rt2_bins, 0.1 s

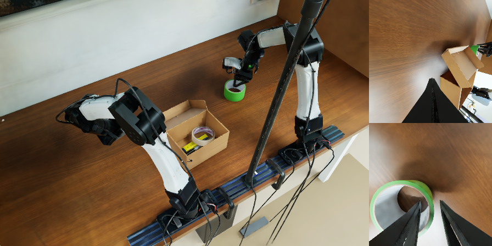R 413 -242 37, 20 27 -94, 77 -64 -2, 36. L 355 308 99, 17 -60 -78, 4 -79 61, 0. Camera -395 496 1045, 55 -32 -77, -50 -86 0

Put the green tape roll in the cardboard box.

0 128 128 128 128 129 127 255 128 128 128 128 128 128 255
